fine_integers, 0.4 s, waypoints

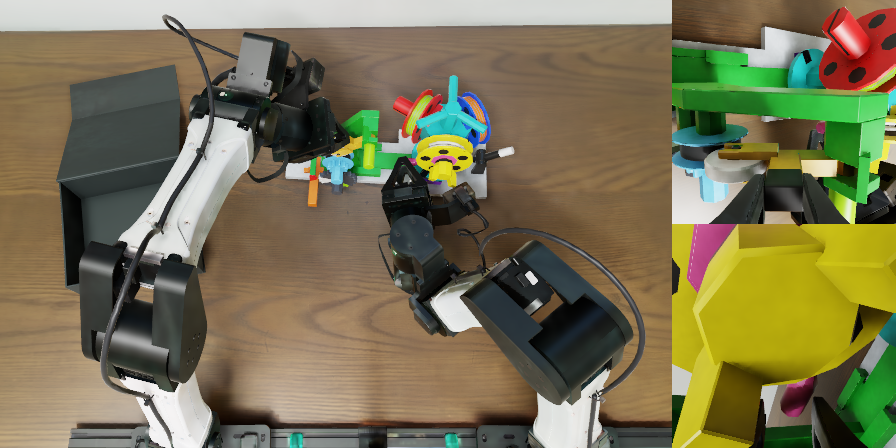R 413 -53 114, 98 2 -18, -16 -25 -95, 22. L 429 48 178, 24 -62 -75, -5 -78 63, 16. Camera 42 40 915, 33 2 -94, 0 -100 -2
41306,-5346,11440,-15467,11719,-12713,2231,42907,4757,17759,24373,425,3207,1618

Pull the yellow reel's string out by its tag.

42483,-5336,11087,-15514,11649,-12662,2300,42900,4757,17756,24377,428,3196,0
